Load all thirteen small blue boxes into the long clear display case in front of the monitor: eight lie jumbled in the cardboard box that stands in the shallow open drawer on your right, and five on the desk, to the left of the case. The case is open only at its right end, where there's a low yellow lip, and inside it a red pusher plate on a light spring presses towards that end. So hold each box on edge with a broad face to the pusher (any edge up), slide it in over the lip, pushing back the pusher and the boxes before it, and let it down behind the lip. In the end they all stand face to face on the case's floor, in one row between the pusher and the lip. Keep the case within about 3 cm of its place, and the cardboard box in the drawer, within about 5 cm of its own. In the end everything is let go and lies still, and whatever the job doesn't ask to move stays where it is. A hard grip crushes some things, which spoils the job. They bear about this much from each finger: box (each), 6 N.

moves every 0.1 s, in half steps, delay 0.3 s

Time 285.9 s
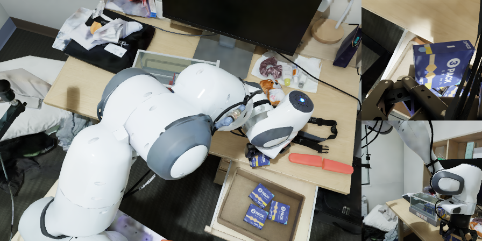C565 R567756340489599497598511518068e490616304

R467498585542470526500
R466504587542470526500
R468510590542472526500
R470520590542472526500
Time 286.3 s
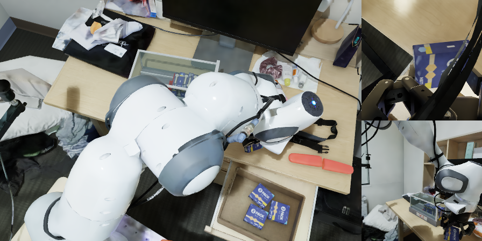C565 R563753351478597512593517533068e494616300

R472526590542472528500
R474530592542472528500
R478530594542472528500
R480530597542472526500
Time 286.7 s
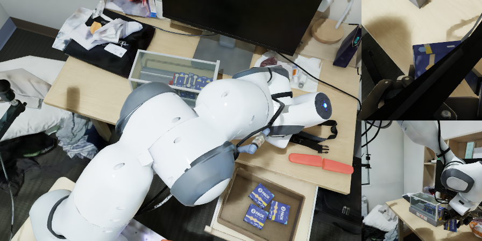C565 R557748365462588527583519553068e500619297

R479532599544474526500
R479534601544474528500e568626508
R479536601544474528500e565642510
R483540601544474528500
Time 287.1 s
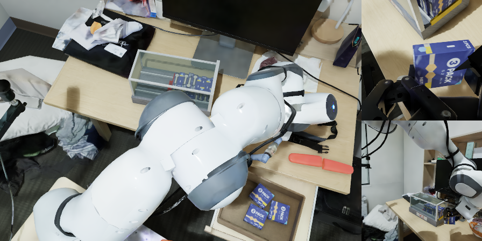C565 R553747376449578535573518566068e506627297

R488548597544474528500
R486560595540476526500
R482568589536482523500
R481572577531486519500
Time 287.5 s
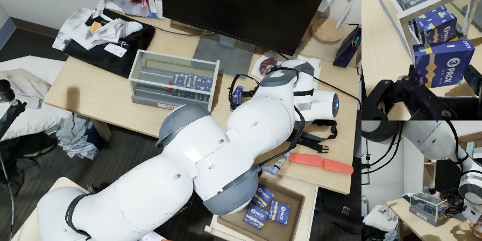C565 R550746389434563541560511579068e513641297

R473570560521490512500
R466566545513492507500
R459556537508492505500
R457548528504492502500
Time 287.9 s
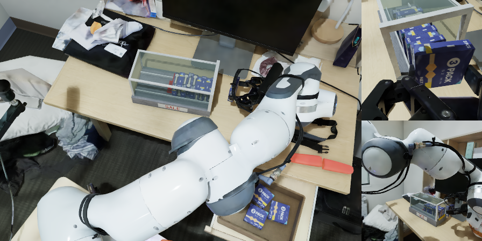C565 R548748400424547544552503585068e517662301

R460544523502494502500
R460544519
R461544515502496502500
R459546514
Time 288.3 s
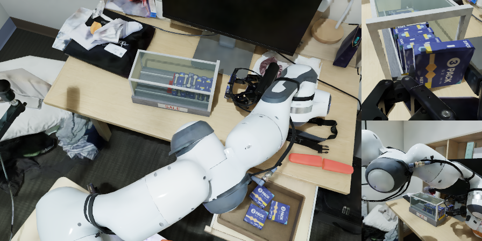C565 R545751405422544544550500587068e516672303

R459548512502496502500
R463548511e491526511
R465548509
R469548507
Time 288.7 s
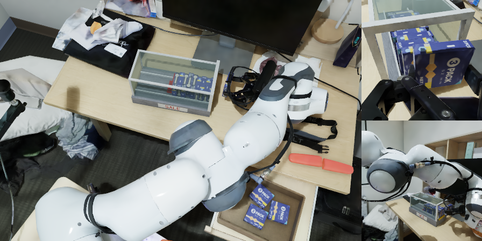C565 R543751406421543544548500588068e515672304

R473546506
R475546506
R475546506
R477542506
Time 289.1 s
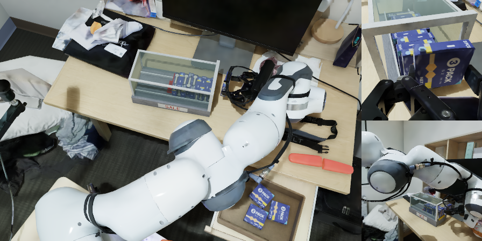C565 R542751407421543543548499588068e515673304

R485532507
R494516505
R502502504
R506494501
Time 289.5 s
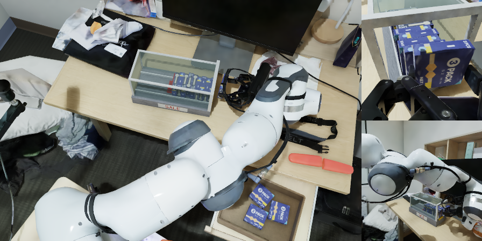C565 R539755407420542542547500588068e515675305

R506492499
R506492499
R504492498
R502492498
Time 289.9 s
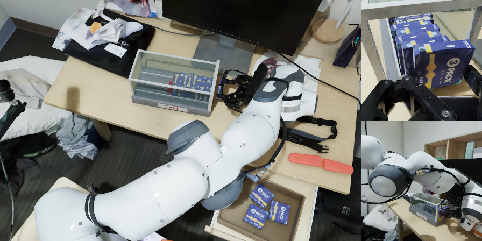C565 R538758408420542543547500588068e514676305

R500494498
R498496498
R496500498
R494500497
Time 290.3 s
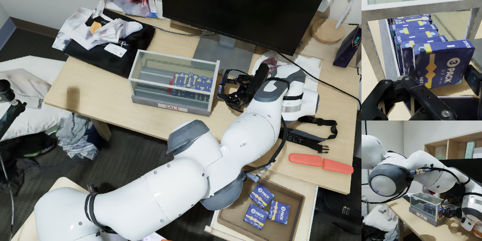C565 R540757408421543543548499588068e514675305

R494500497
R474504502498492502500
R460506503498486502500
R459508505498486500500
R461508505498486500500
R468508501500486498500
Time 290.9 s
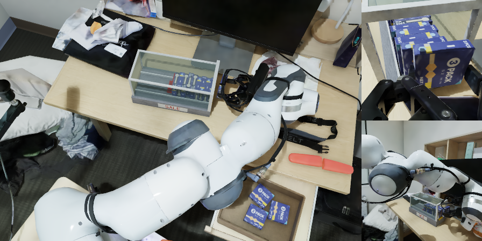C565 R537757408419542542546500589068e514675306

R472508496500486498500
R480508494500488498500
R482508494498490498500
R482506494498490498500
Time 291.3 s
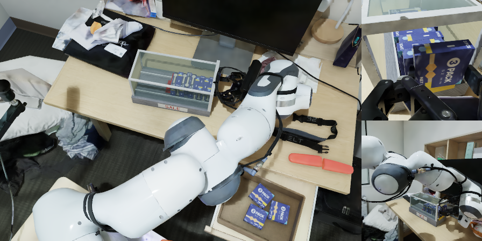C565 R532757410418542538542500591068e512675308

R478506494498490498500
R476506494498490498500
R475506492498490498500
R481504490498492500500
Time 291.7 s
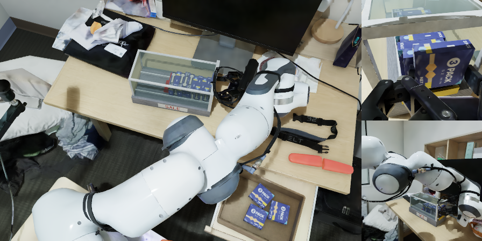C565 R530757410417542536539500592068e512675309

R485504491498492498500
R491504489498494498500
R493502489498494498500
R493502489498494498500
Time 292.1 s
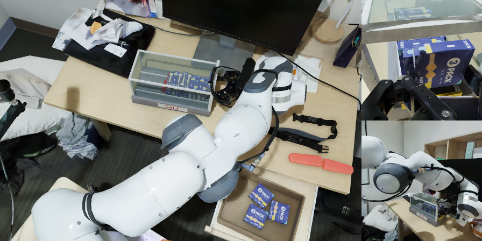C565 R528757410416542534538500593068e511675309

R493504489498494498500
R493502491
R494500495
R496498498
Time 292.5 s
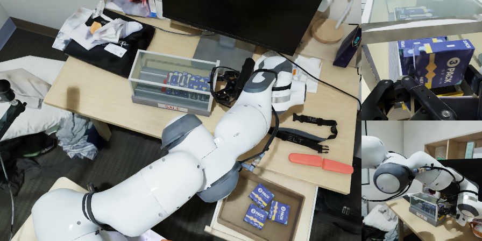C565 R527758410416542534537500593068e511675309

R496498500
hold
hold
hold
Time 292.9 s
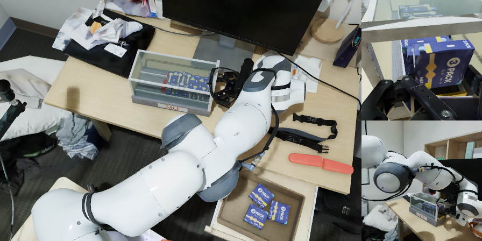C565 R527758409416543532535501594068e511674310

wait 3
R504508500
R506514499
R508520499
R508522499
R510526495
R511528493
R511528491
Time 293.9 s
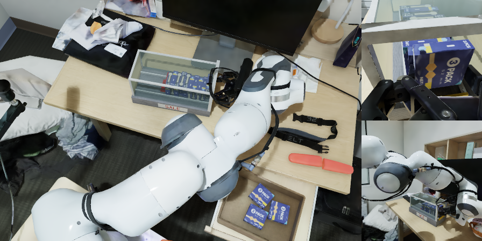C565 R526758409415543531535501594068e511675310

R513524493
R512518495
R510514499
R510512501
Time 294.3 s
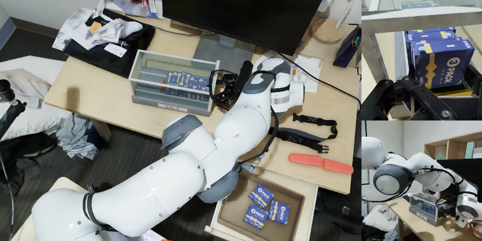C565 R526760407415543531535501594068e511676309

R510512501
R510512501
R510510501
R508508503
R506506503
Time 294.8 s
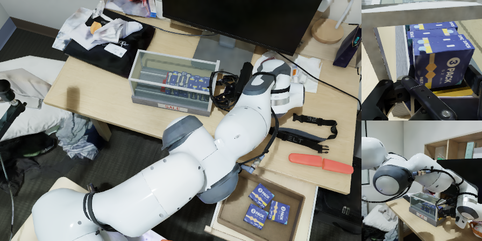C565 R527761407415543531535501594068e511677309

R504502502
hold
R500502504
R498502504
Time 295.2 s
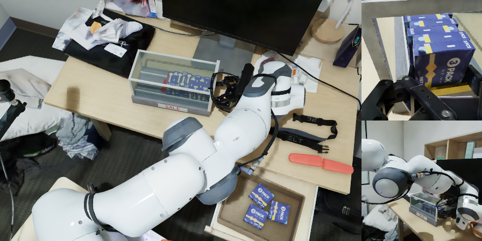C565 R528762407415542532535500594068e511679309

R498502504
hold
hold
hold
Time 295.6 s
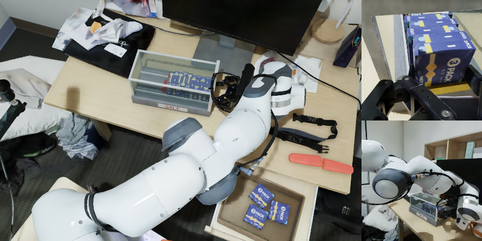C565 R528762407415542532535500594068e511679309

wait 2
R504500500500500500506
R508500501500500500506
R518498498500504500505
R527494492498508502500
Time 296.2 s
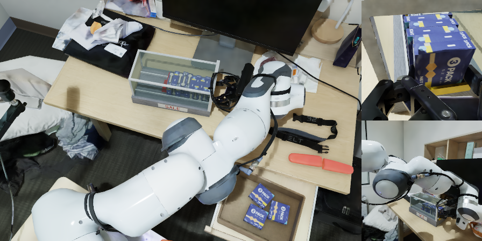C565 R528762407415543532535500594069e511680309

R548484480498512502500
R567476472500516502500
R584470461498514496513
R588464453497512490513
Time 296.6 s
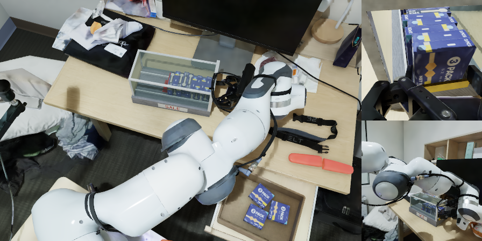C565 R530763407416543533536500593074e511681309

R589458451493508485510
R561462463493504487500
R558462461492498481500
R558464453490492477500
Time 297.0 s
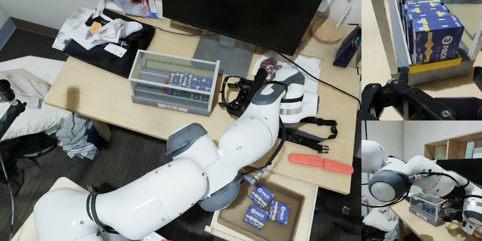C565 R541761402420546538542499591087e513680305

R563464447488490473500
R564466433489490469500
R563468423489490467500
R555474418489492467500
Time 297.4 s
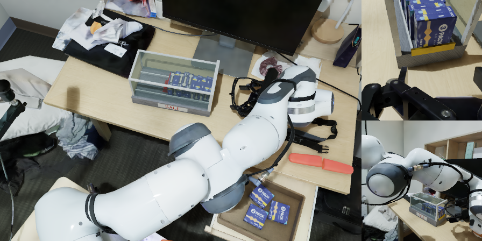C565 R551757397424555536542498591088e515675304

R546482408491494467500
R537488397491496467500e500340454
R527490392491498469500e494342451
R518492385490500471500
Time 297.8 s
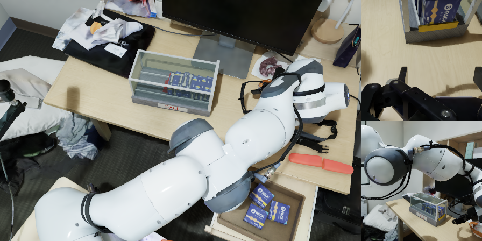C565 R563754388435570529538497593088e516664302

R508492384491500469500
R504494386491498469500
R498494383491498467500
R496496381491498467500
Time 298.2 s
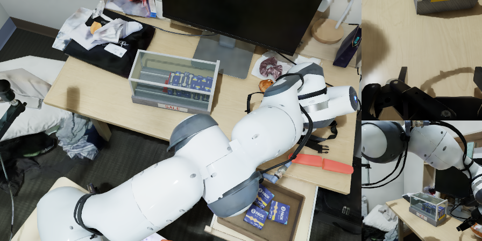C565 R572756375448581526538495592088e516649297

R494496383491498467500
R494496379491498467500
R494498379491498467500
R492498383491498467500
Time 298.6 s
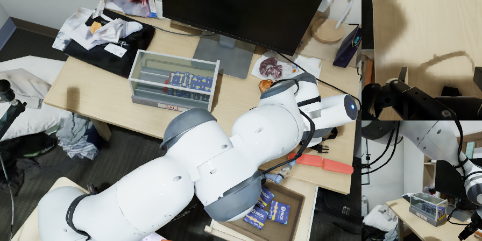C565 R576758362462590522538493592088e513636294

R490498385491498467500
R490498385491498465500e459420460
R490498389491498467500e463428463
R490498389491498467500
